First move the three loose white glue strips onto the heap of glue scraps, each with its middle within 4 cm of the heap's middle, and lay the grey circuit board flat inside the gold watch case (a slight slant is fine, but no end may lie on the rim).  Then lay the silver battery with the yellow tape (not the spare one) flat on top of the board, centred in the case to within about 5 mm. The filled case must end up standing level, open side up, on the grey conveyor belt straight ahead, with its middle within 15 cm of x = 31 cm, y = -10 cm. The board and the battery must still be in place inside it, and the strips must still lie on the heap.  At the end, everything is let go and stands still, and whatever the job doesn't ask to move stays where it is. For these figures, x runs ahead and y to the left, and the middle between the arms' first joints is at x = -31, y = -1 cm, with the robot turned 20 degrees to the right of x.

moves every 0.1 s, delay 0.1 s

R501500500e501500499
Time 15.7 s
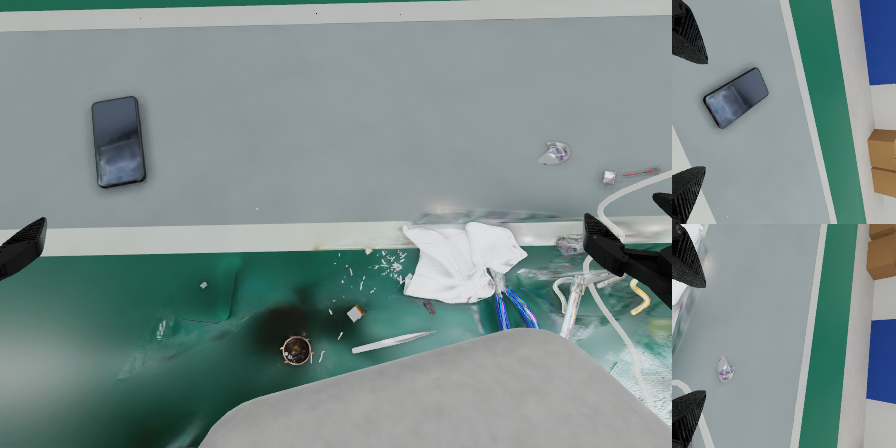C573 R588663310477558578596501528093e579654192 L398664311531557576593499462093e424654201

R503501500500499498500e505498498
R507502499500499496500e510496495
R509504498499499495500e515494493
R512505498499498493500e521491492
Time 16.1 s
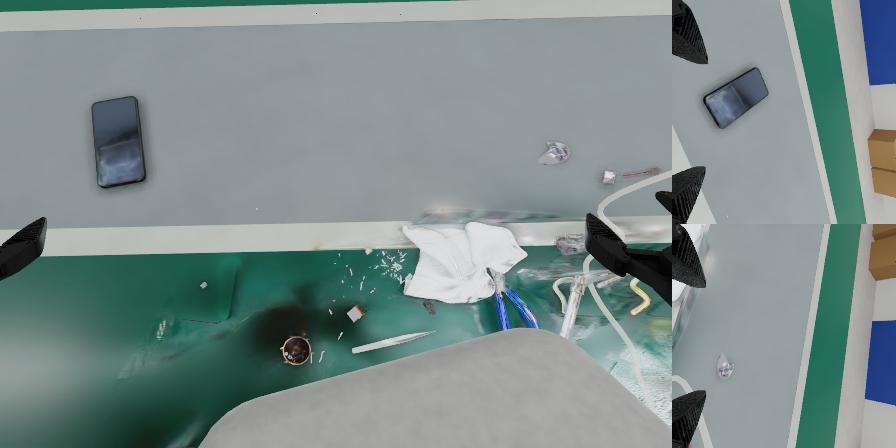C573 R590664310478559578596497529093e583653190 L398664311531557576593499462093e424654201

R514504499499497492500e525488490
R516504499499496491500e529485489
R516503500500495490500e532482489
R515503500499495489500e535478488
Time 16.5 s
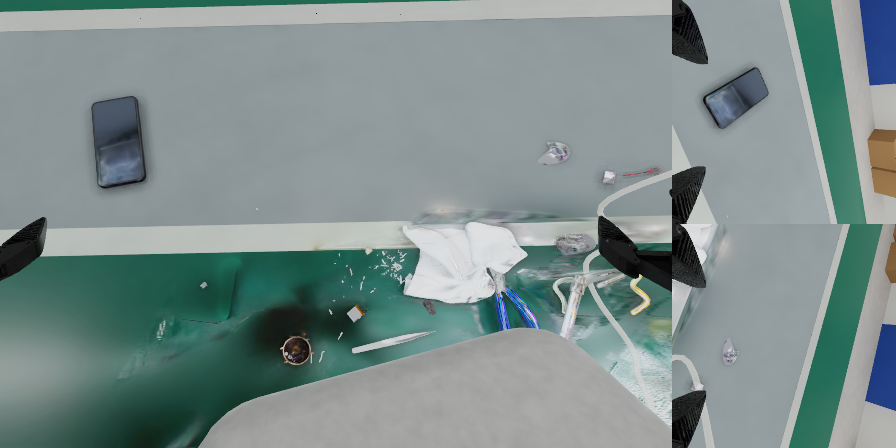C573 R595664311481561577593486534093e592648187 L398664311531557576593499462093e424654201

R514501500499495489500e538474490
R510498503501494490500e539470492
R508498504501493491500e540465494
R504497505500493491500e541462499
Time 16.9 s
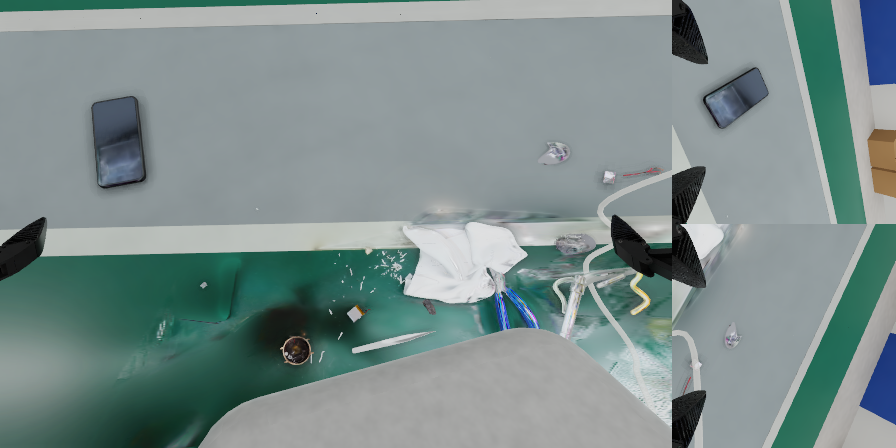C573 R599663313483562577586472542093e609635184 L398664311531557576593499462093e424654201

R500494508501493492500e541459505
R493492510501492494500e539456509
R488493510501492496500e537454515
R482492512501493497500e534452520
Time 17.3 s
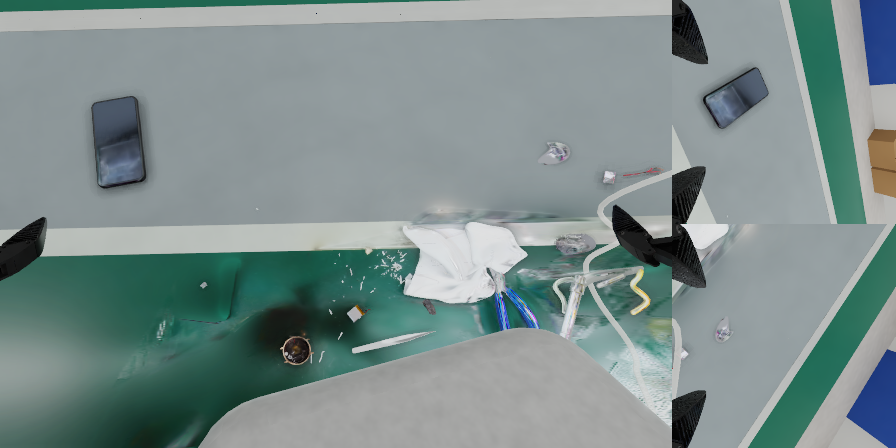C573 R596660317481562576579464549093e623621186 L398664311531557576593499462093e424654201

R476494513500494499500e530452527
R469494514500494501500e526454534
R465496514500495503500e521456539
R460498513499496505500e515459545
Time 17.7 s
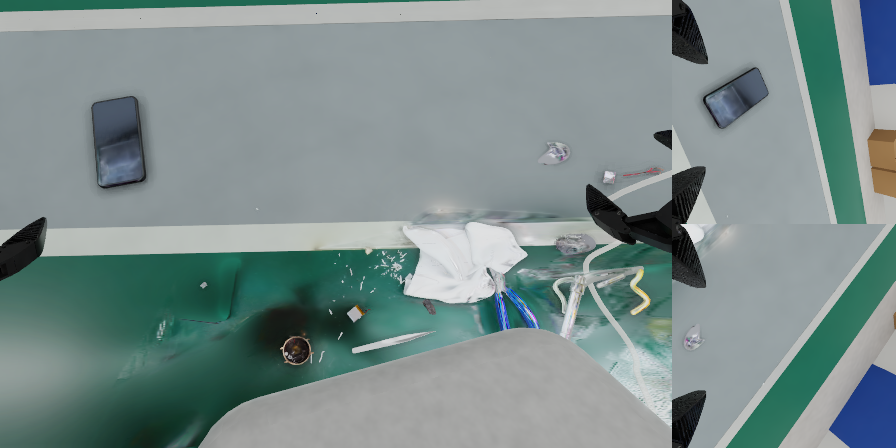C573 R583655324473559576576464555093e635600201 L398664311531557576593499462093e424654201

R456502512497498506500e510464551
R453506511495500506500e504470556
R449509508494501507500e498476559
R447513506492502508500e492482560
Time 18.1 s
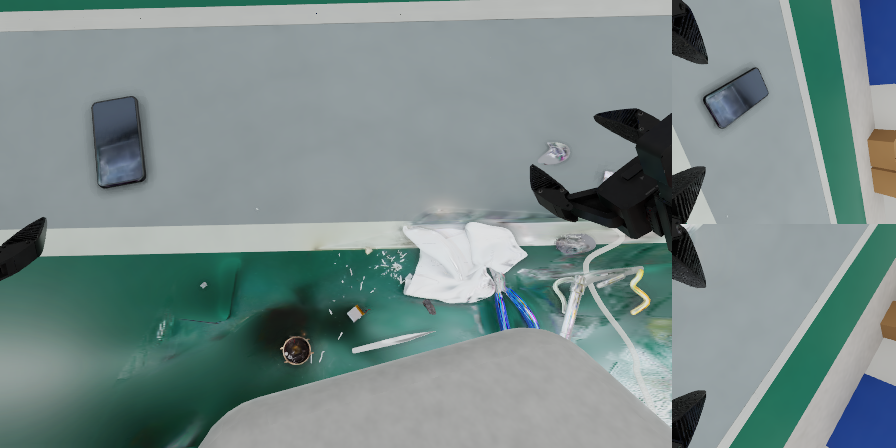C573 R564655329467559573579475556093e638587222 L398664311531557576593499462093e424654201

R446519501490504508500e486489561
R447522498489506507500e481495560
R446527492487507506500e476502558
R448530486486508505500e471507555
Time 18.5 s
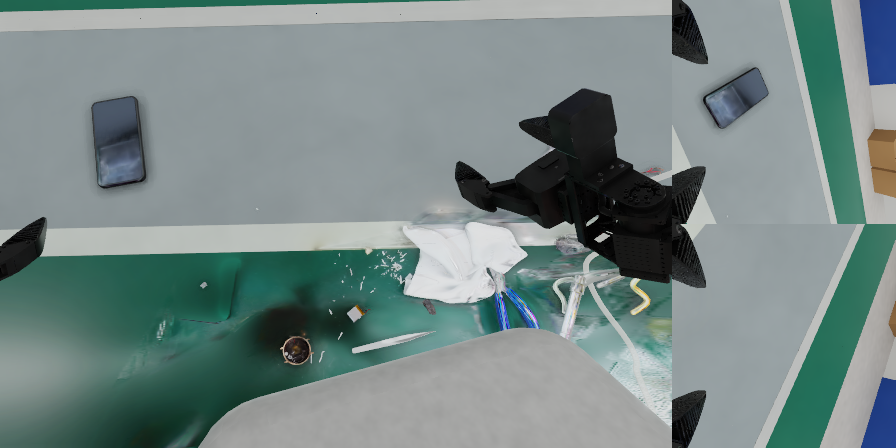C573 R545662330466565568585491551093e633584243 L398664311531557576593499462093e424654201

R449533479485508504500e467512551
R452536472483509502500e464517547
R453536465482509500500e462521542
R455534459482508498500e460524536
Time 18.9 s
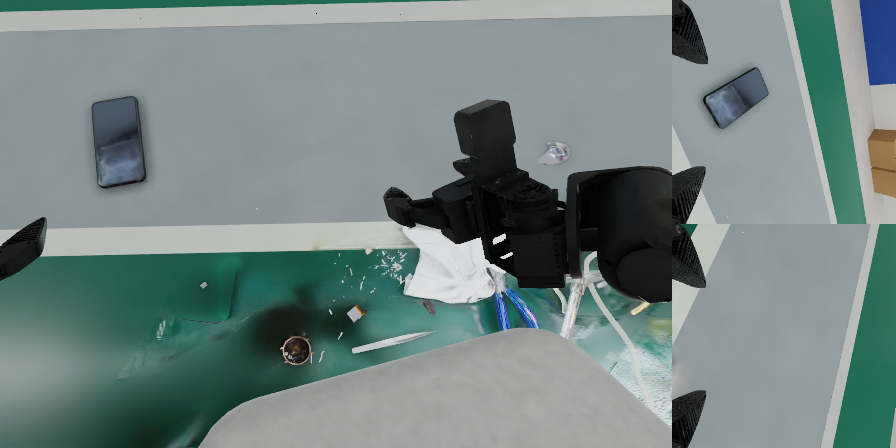C573 R523677319473580554593506537093e618590265 L398664311531557576593499462093e424654201

R459532454482507497500e460525530
R463529449482507497500e460526524
R467526446482506495500e461525519
R471521445483504494500e462525515
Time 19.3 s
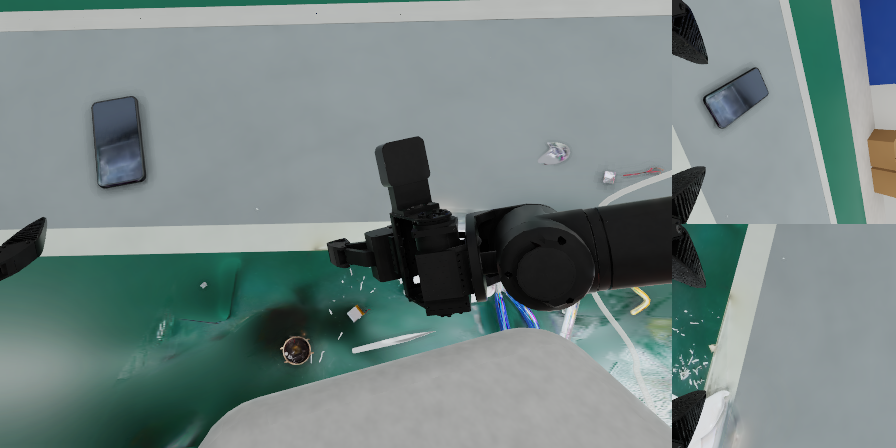C573 R510688302482591536596509525093e604598275 L398664311531557576593499462093e424654201

R474516446484503494500e465523511
R479512448485503494500e468521508
R483508451486502494500e471519505
R486505456488501495500e475516503
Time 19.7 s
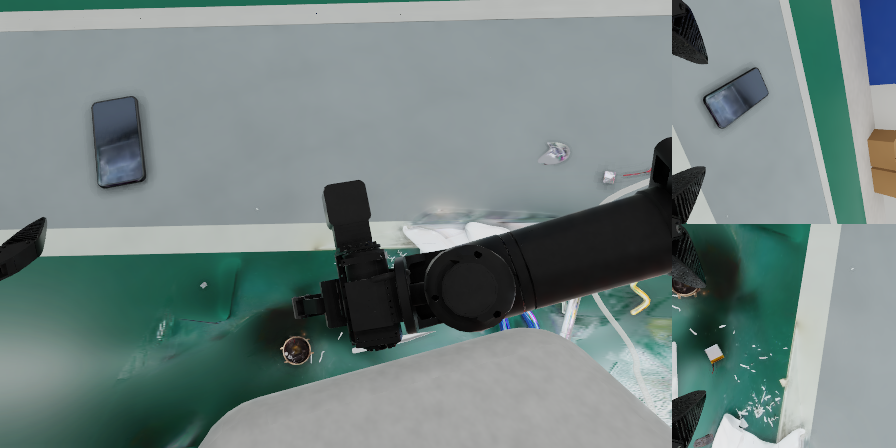C573 R501694281493599515598505519093e590607280 L398664311531557576593499462093e424654201

R488503463490501496500e478514501
R491501470492501496500e482511501
R494500479494500497500e486508500
R496500488497500498500e492505500
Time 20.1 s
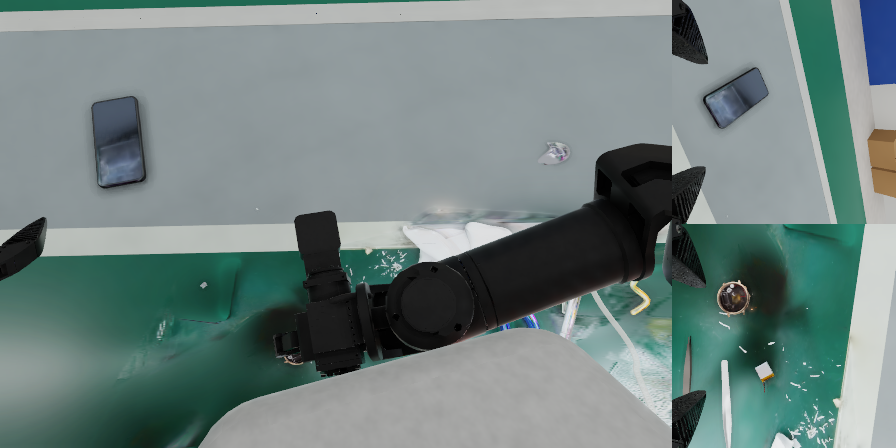C573 R497695267499600502599501517093e582612281 L398664311531557576593499462093e424654201

R498500495e497503500
R499500498
hold
hold
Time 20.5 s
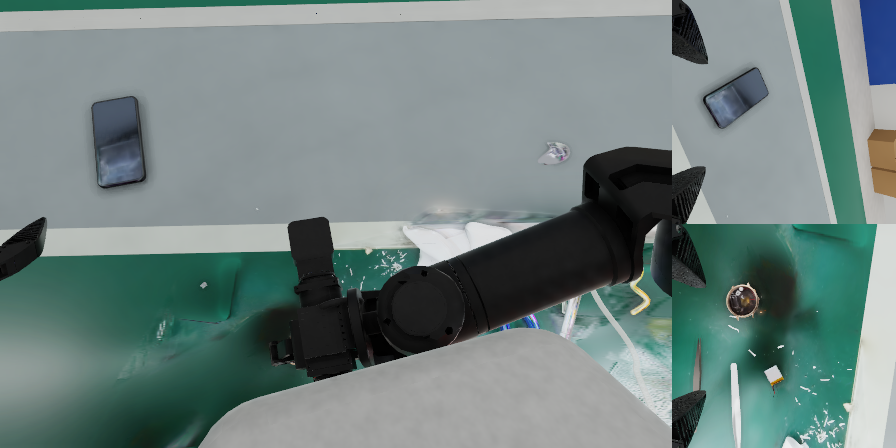C573 R497695265500600500599500517093e580613281 L398664311531557576593499462093e424654201

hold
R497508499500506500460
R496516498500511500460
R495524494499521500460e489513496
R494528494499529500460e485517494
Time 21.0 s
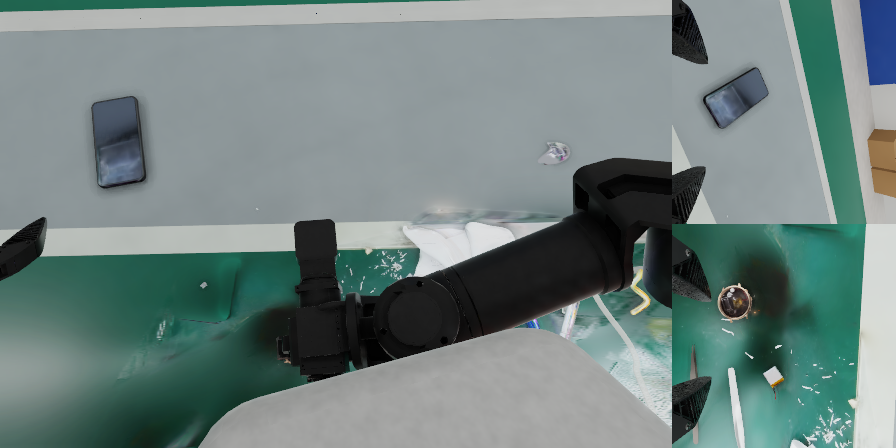C573 R495700265500600501600500497056e578617279 L398664311531557576593499462093e424654201

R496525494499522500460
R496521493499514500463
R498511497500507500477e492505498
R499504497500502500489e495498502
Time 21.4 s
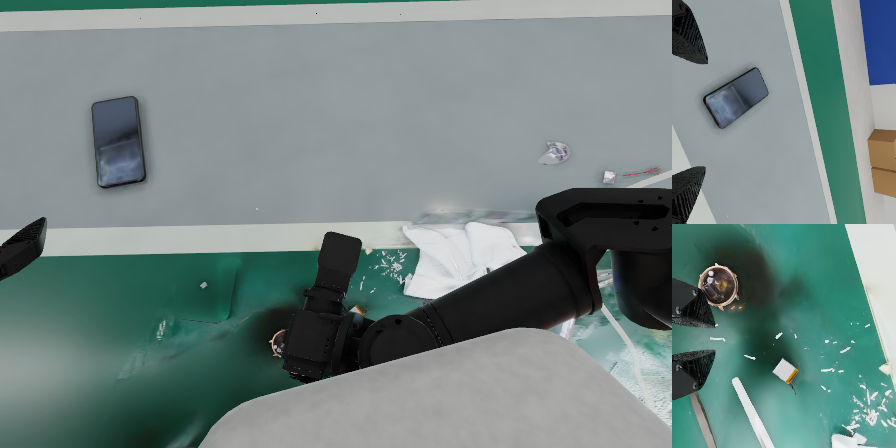C573 R493708264500600500597500474016e574622277 L398664311531557576593499462093e424654201

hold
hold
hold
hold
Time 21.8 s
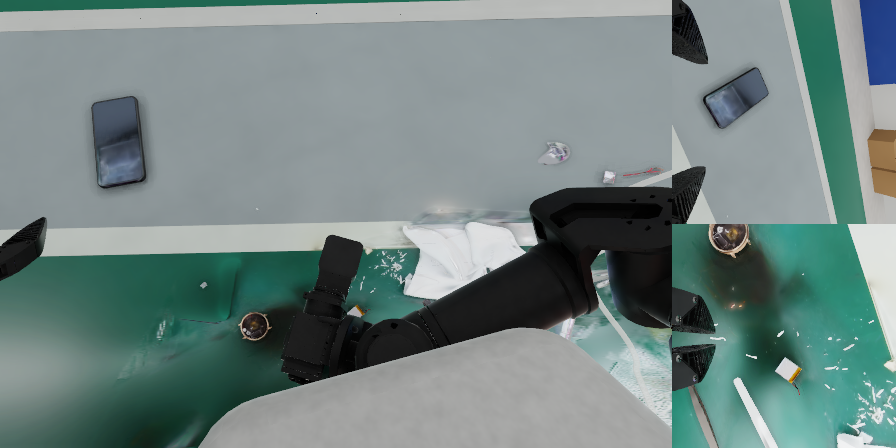C573 R493709264500600500596500473009e573622277 L398664311531557576593499462093e424654201

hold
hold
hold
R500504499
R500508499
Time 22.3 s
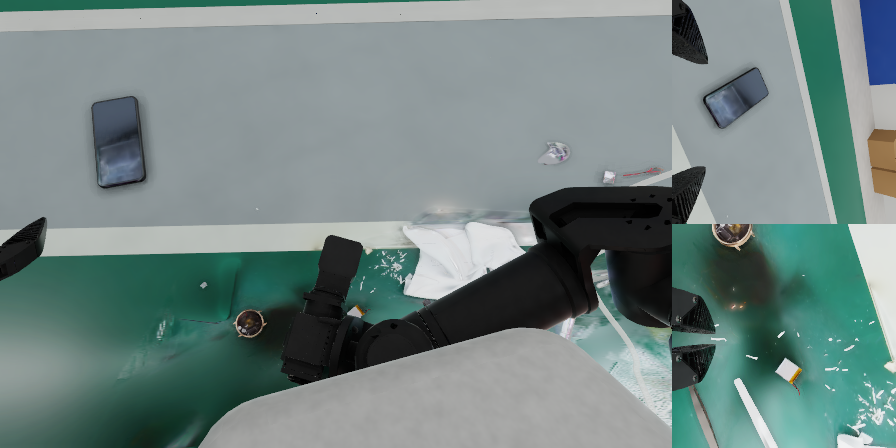C573 R493709264500600500596500474009e573622278 L398664311531557576593499462093e424654201

R501512499
R501513499e496499501
R501511499e495498502
R501507502
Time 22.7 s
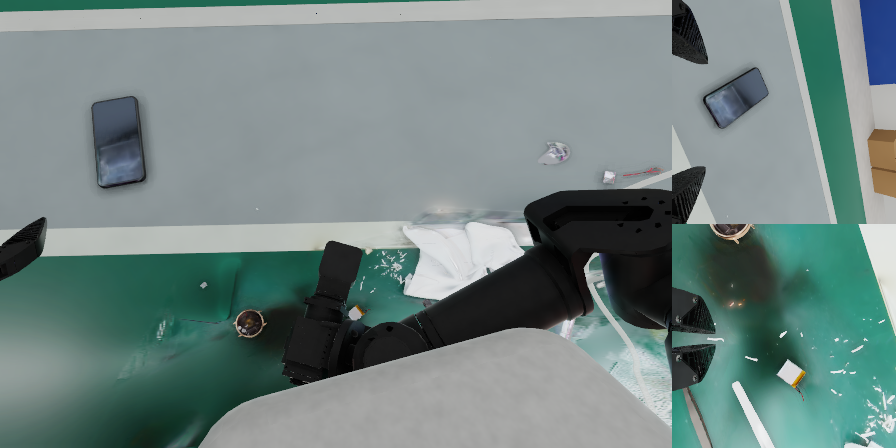C573 R493713263500600500596500474009e572622277 L398664311531557576593499462093e424654201

R501505502
R500504501
R500503500
R501503500
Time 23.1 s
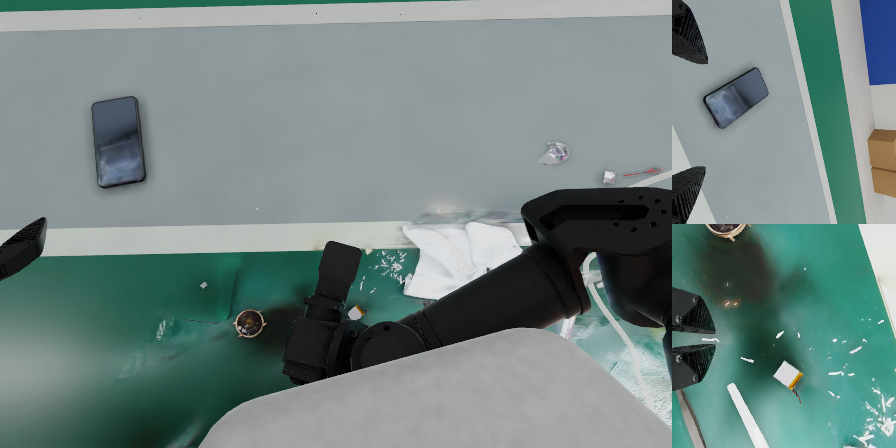C573 R493714263500600501596500474009e571622278 L398664311531557576593499462093e424654201

R501503500
R501503500
R501503500
R501503500
R501503500
R501503500
R501503500
R501503500
R501503500
R501503500
R501503500
R501503500499500499491
R501503500499500499491
R502502500500500500495
R502502499
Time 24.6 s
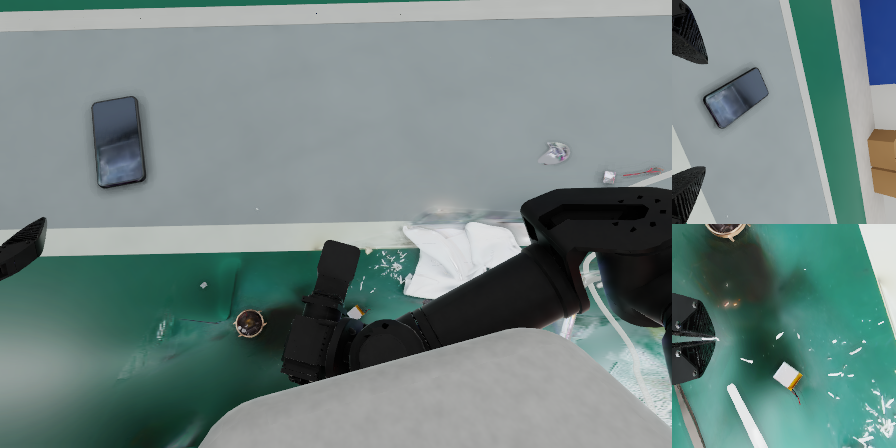C573 R493714263500600500597500474002e571622278 L398664311531557576593499462093e424654201

R502502499
R502502499
R502495499
R502488499
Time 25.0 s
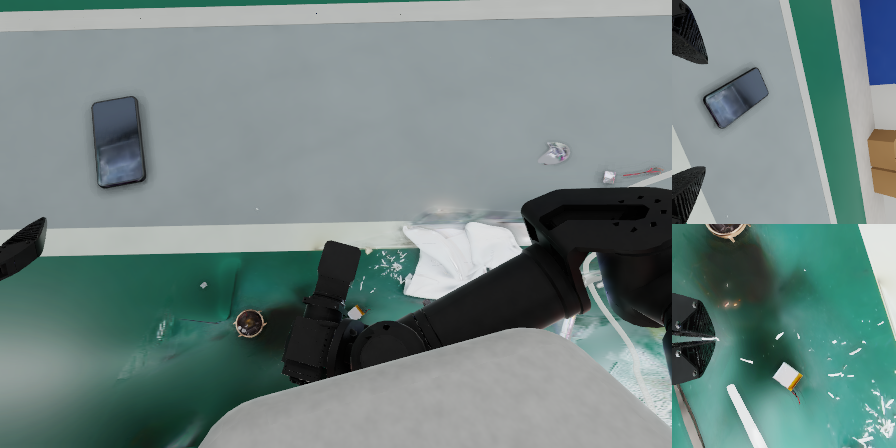C573 R493714263500600500597500474002e572622278 L398664311531557576593499462093e424654201

R500483501
R499483503
R499490502
R500496501e498494504
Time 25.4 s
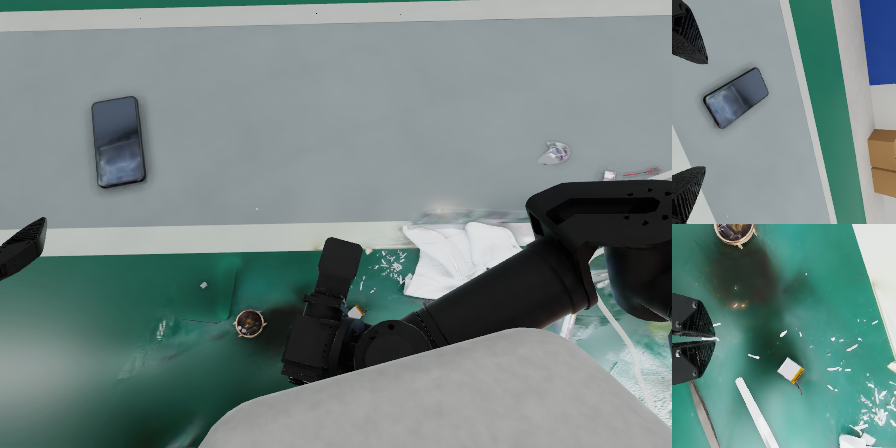C573 R493708263500600500597500474002e572620279 L398664311531557576593499462093e424654201

Re498495503
hold
hold
hold
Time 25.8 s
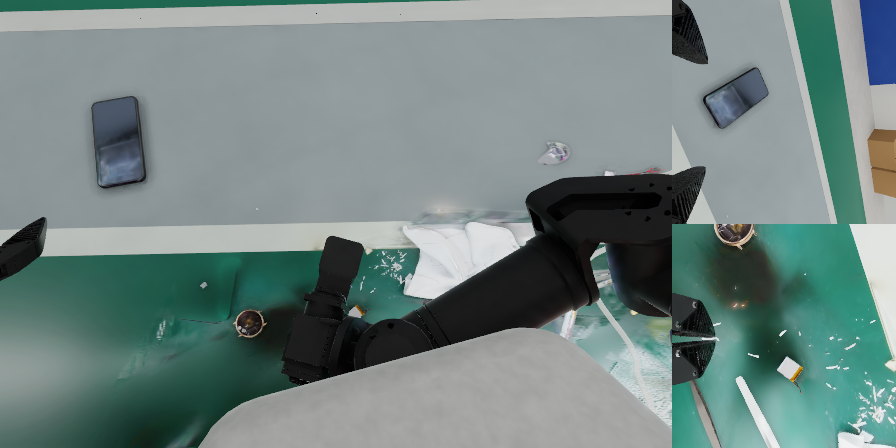C573 R494708263500600500596500474002e572619280 L398664311531557576593499462093e424654201

R503499506
R508499512
R519498527500502500499
R527497536500504500499
R534497549501505499499
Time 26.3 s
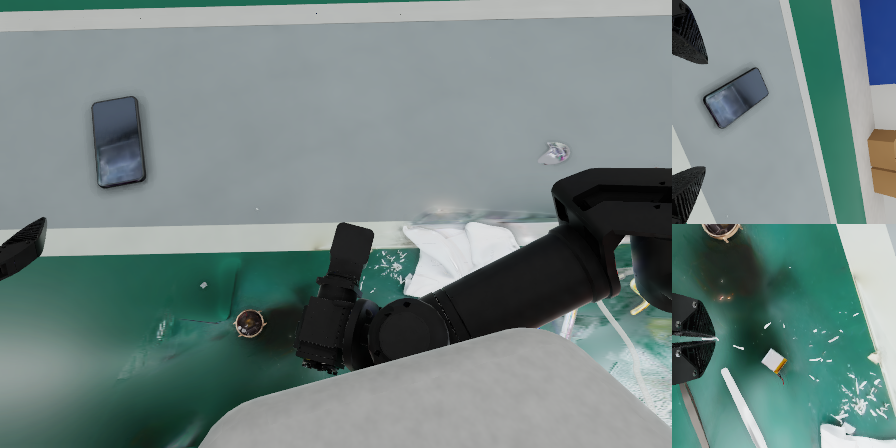C573 R499708269500600499596500474002e578616280 L398664311531557576593499462093e424654201

R538496553501504500499e535474500
R539496556501505500499e534475498
R539497554501505499499
R531505544501504500499
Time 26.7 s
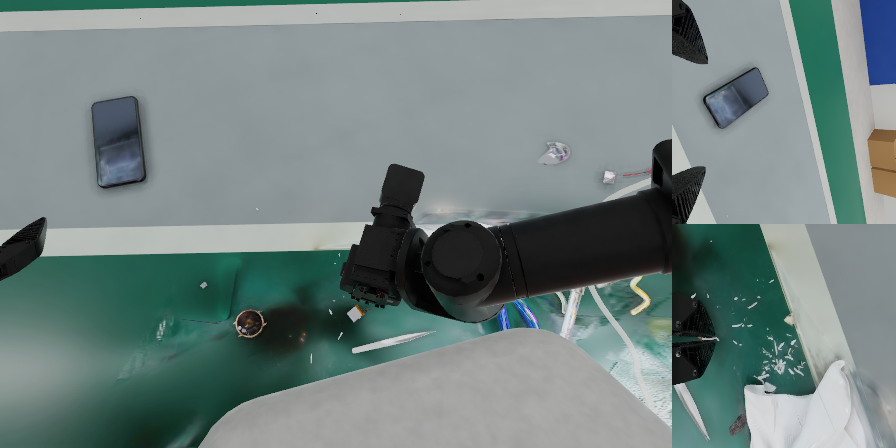C573 R515707290500600499595500469002e592607279 L398664311531557576593499462093e424654201

R525511536501504500499
R515515518500503499499
R507515507e501512495
R501510499e501511496
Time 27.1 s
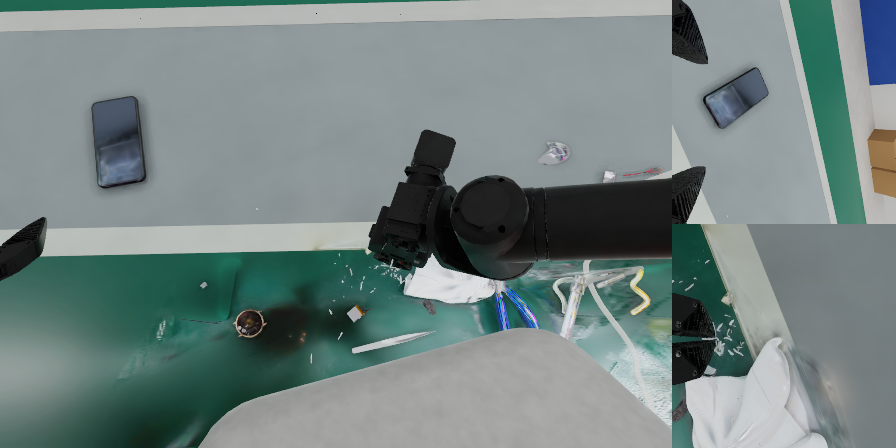C573 R522710300500600500594500466002e596606278 L398664311531557576593499462093e424654201

R500505498
hold
hold
hold
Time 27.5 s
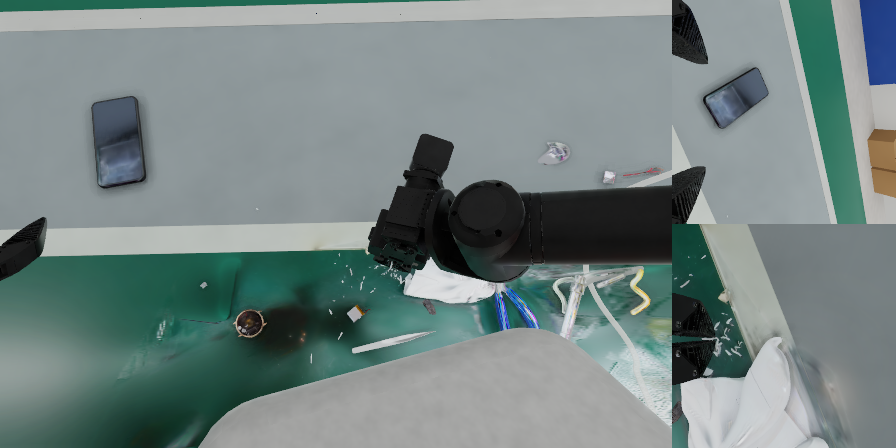C573 R522712299501600500594499465002e596608277 L398664311531557576593499462093e424654201

hold
R501500500500501500514
R501499500500501500509
R500492498500500500507
R499484497
R486482484500501501500
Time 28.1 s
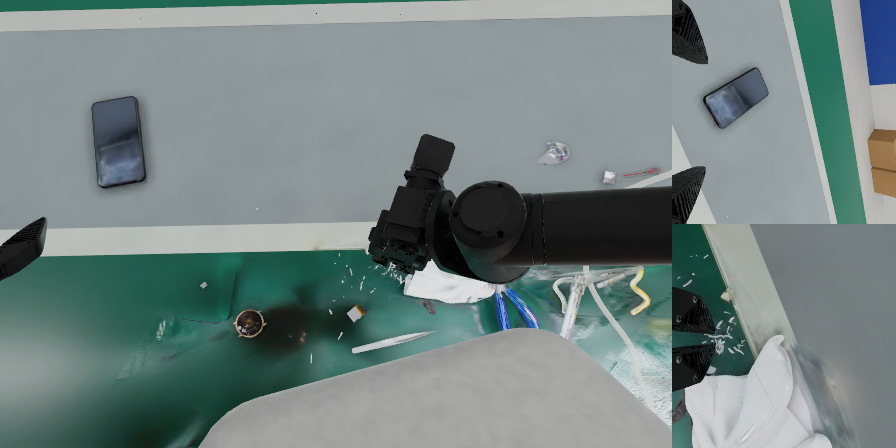C573 R522711299501600500594499465010e596608277 L398664311531557576593499462093e424654201

R475483470501502501500
R465492453500502501500
R461499446499502500500
R466505449498502500500
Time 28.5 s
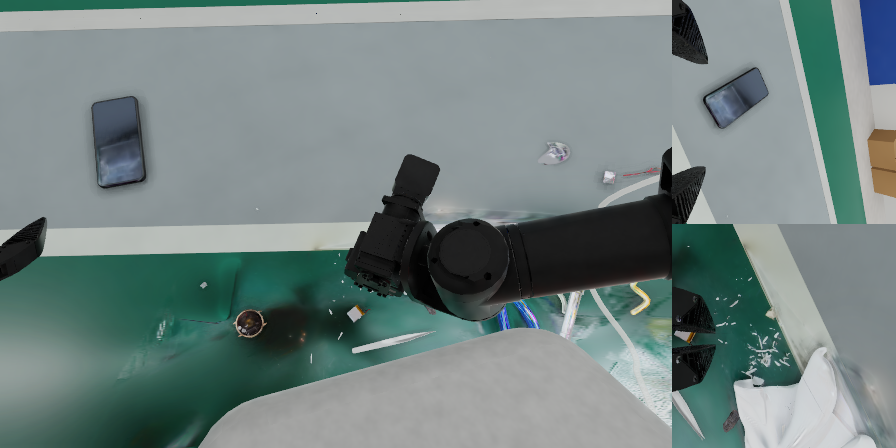C573 R510706284501600501591500460010e590612278 L398664311531557576593499462093e424654201

R472506457499502501500
R483506472
R488505479e482503503
R495503491e489498504
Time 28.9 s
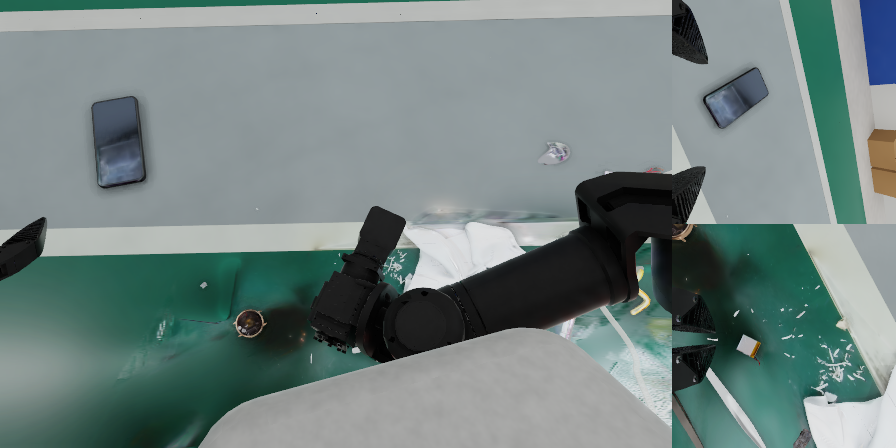C573 R501708273500600500591500458010e581618278 L398664311531557576593499462093e424654201

R499500498
hold
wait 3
R501504500
R501508500
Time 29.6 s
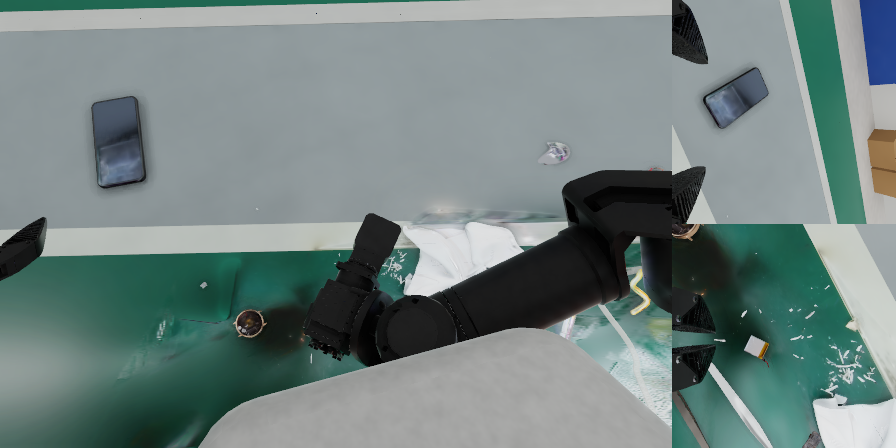C573 R500708271500600500591500458010e579617279 L398664311531557576593499462093e424654201

R501512500500501499500
R501513499
R500510499
R500508499
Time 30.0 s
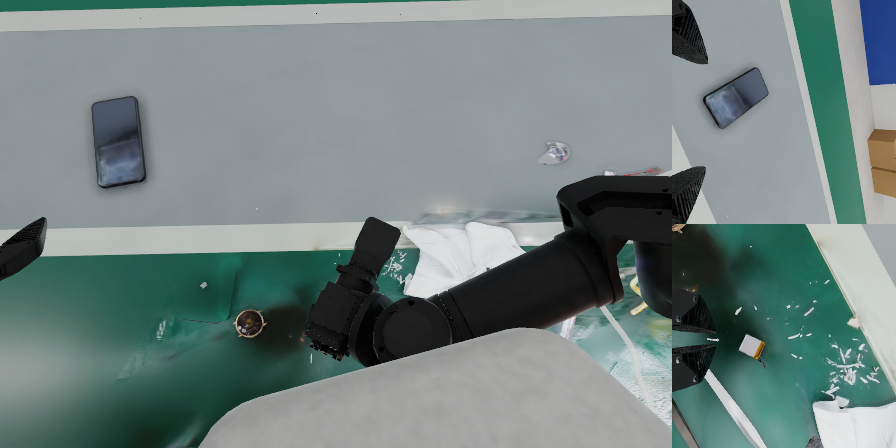C573 R501712272500600500590500457010e578619278 L398664311531557576593499462093e424654201

R499505499
R500504499
R499502500
R499502500
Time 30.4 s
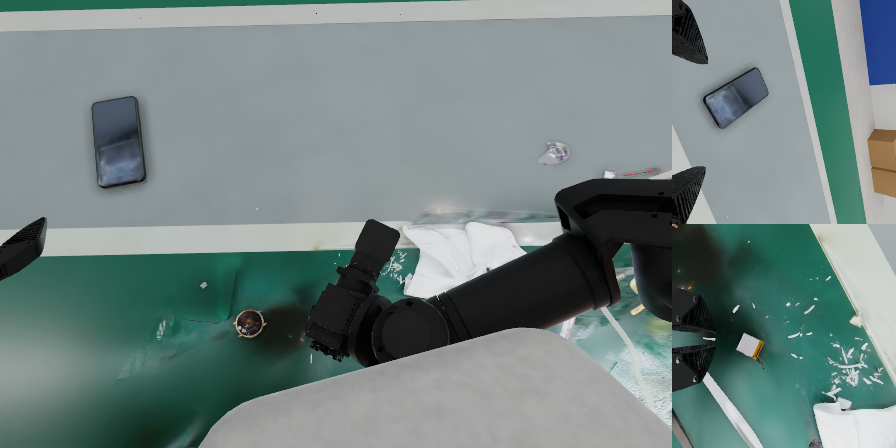C573 R501714272500600500590500457010e578619278 L398664311531557576593499462093e424654201

R499501499
hold
R500501499500500500490
R500501499500500500490
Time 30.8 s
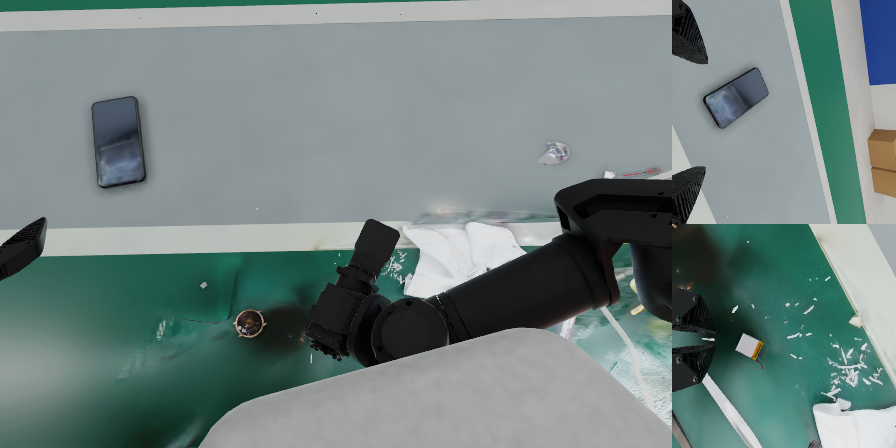C573 R501714272500600501590500457008e578619278 L398664311531557576593499462093e424654201

R500501499499500500494
hold
hold
hold
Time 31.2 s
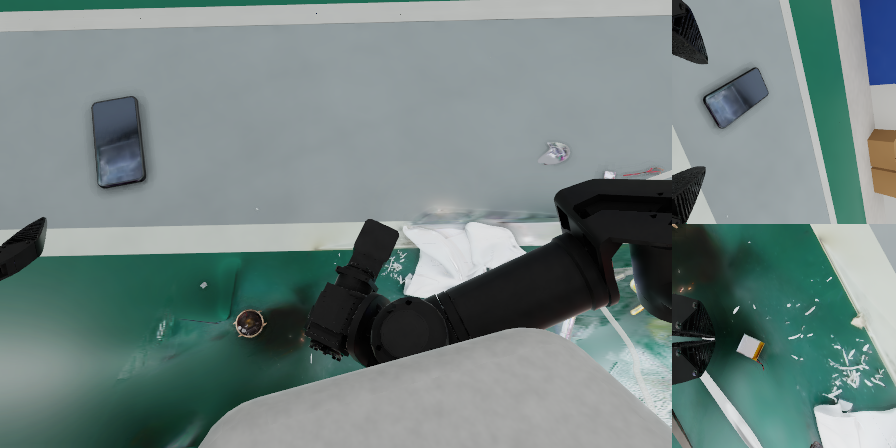C573 R501714271500600500590500457001e578619278 L398664311531557576593499462093e424654201

R501493500
R501486500
R499482501
R499482503
R499489502
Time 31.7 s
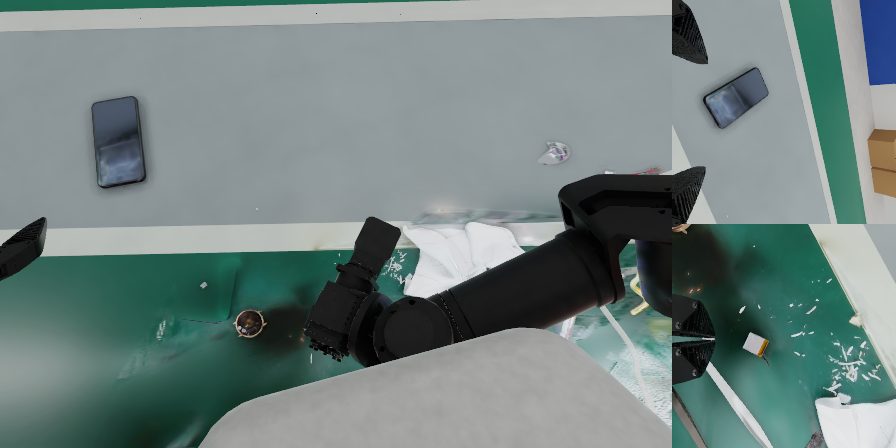C573 R501710271501600499590499457001e578618279 L398664311531557576593499462093e424654201

R499495502
R500498501
R500498501
R500498501
hold
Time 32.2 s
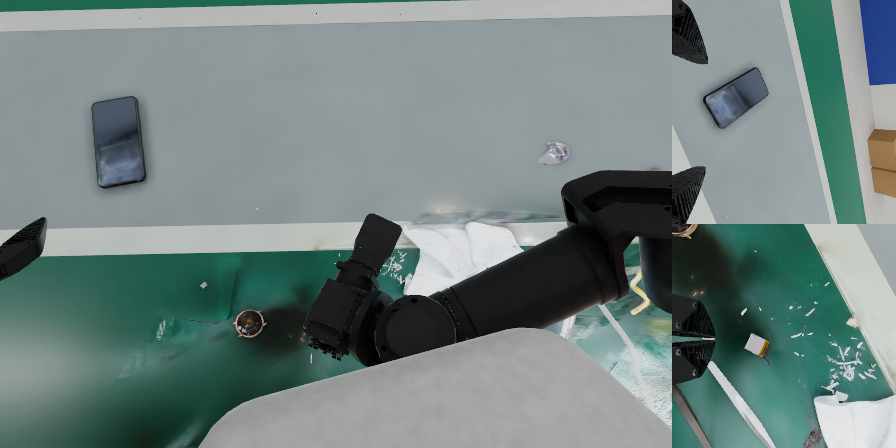C573 R501708271500600500590499457001e579617279 L398664311531557576593499462093e424654201

hold
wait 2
R504499506500499500500
R509499512500498500500
R518498529501497501500
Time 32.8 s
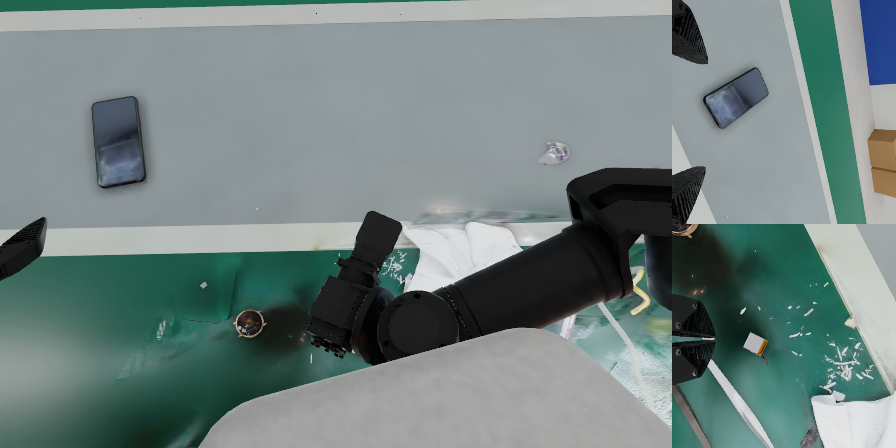C573 R502707273500600499591499459001e582615279 L398664311531557576593499462093e424654201

R525498541501495500500
R532497552502495500500
R534497556502495500500
R532504549501495500500
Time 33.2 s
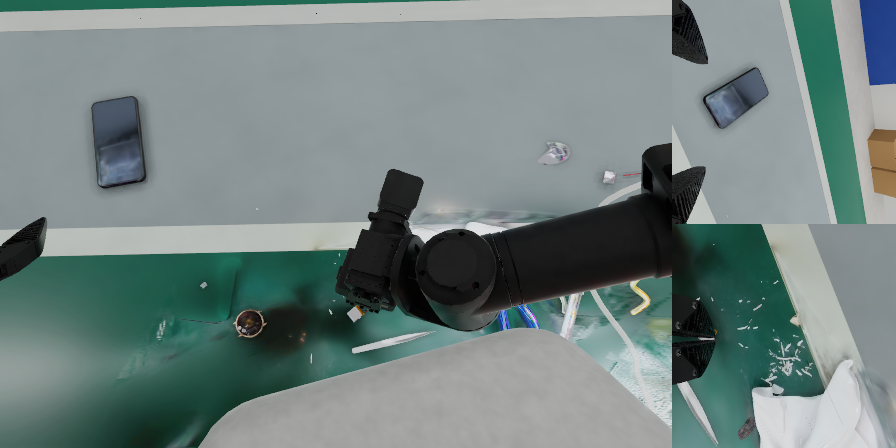C573 R512707287500600499595500468001e590609279 L398664311531557576593499462093e424654201

R524510540501495500500
R515515521501497499500
R507516509
R501511500e499509498
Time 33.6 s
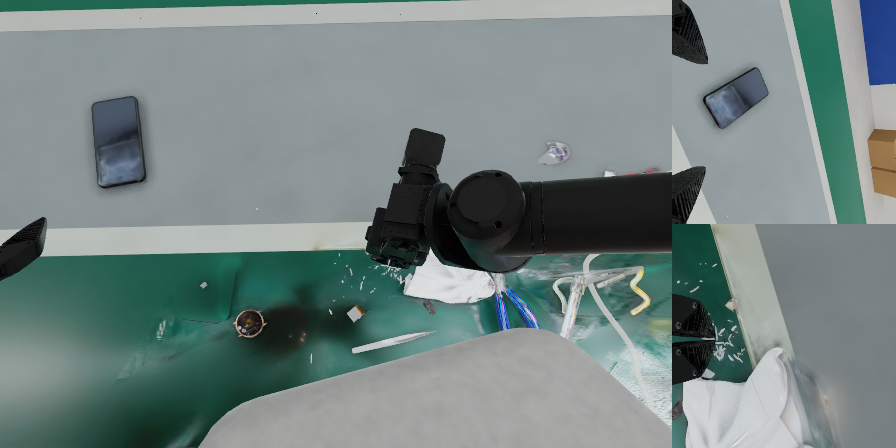C573 R521711300500600501596500474001e595605279 L398664311531557576593499462093e424654201

R500506499e500507497
R500502500
hold
hold
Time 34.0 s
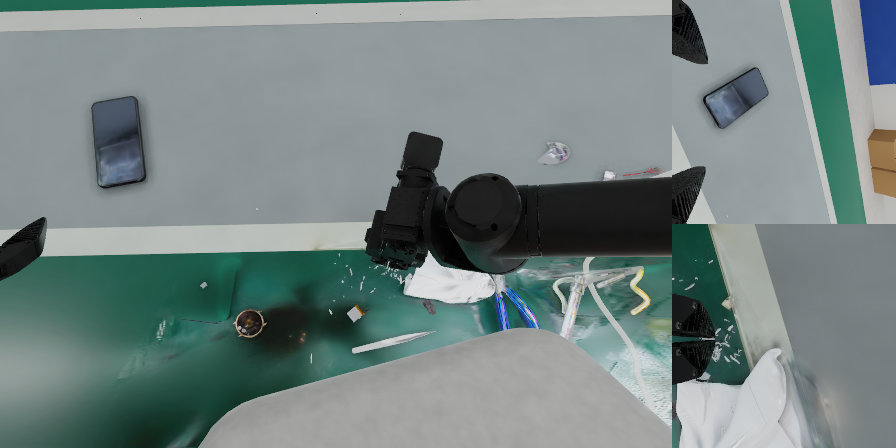C573 R520712300500600500597500474001e594606278 L398664311531557576593499462093e424654201

hold
R500501500500499500514
R500500500500499500509
R499492499500500500506
R498485498
R485482484500497501500
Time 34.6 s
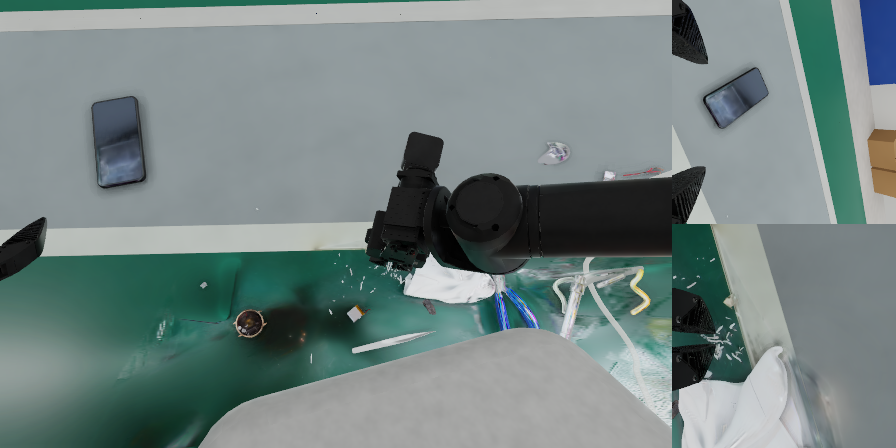C573 R521711299501600500597499474009e594606278 L398664311531557576593499462093e424654201

R473483470500495501500
R461490454500491501500
R457496448500490500500
R457502443498489500500
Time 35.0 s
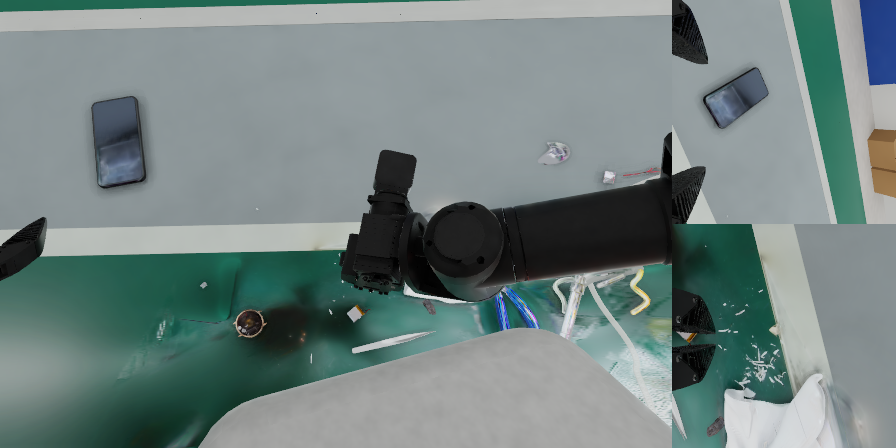C573 R510705288500600501598500480009e589607280 L398664311531557576593499462093e424654201

R458503444499489501500
R466505454499490500500
R471506459499490500500
R481506475500493500500
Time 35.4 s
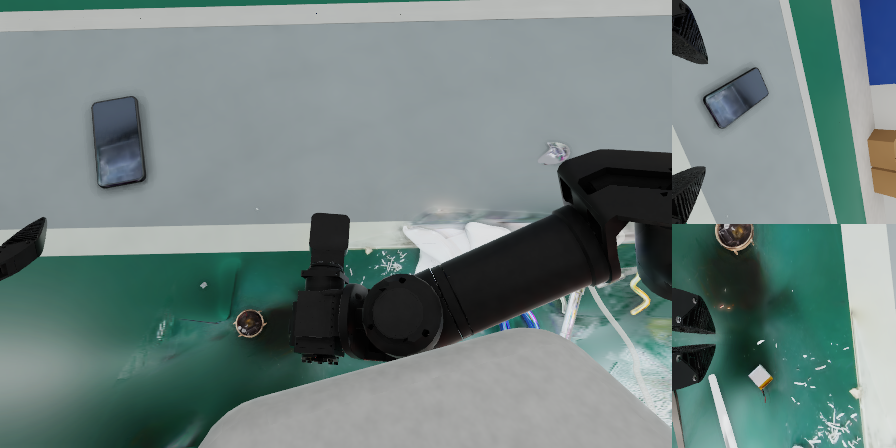C573 R494707268500600500600500494009e575613282 L398664311531557576593499462093e424654201

R488505482499495500500
R495503493
R498501497
hold
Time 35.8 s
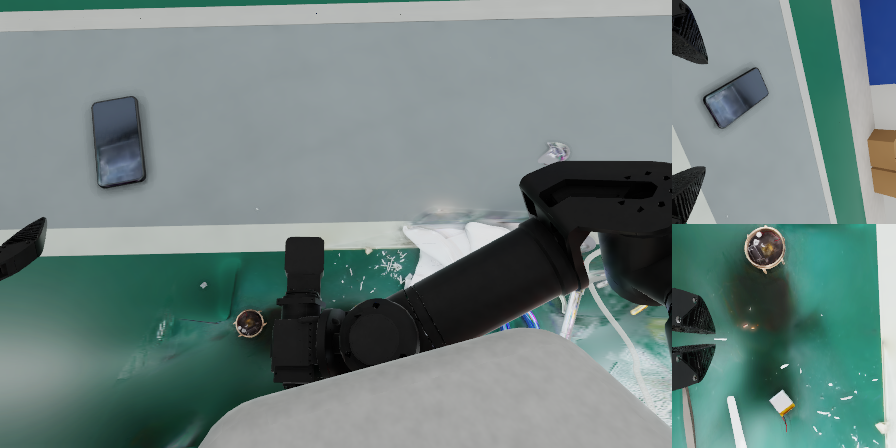C573 R489708263500600500600500499009e569616281 L398664311531557576593499462093e424654201

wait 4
R500504500
R500508500
R500511501
R500512501
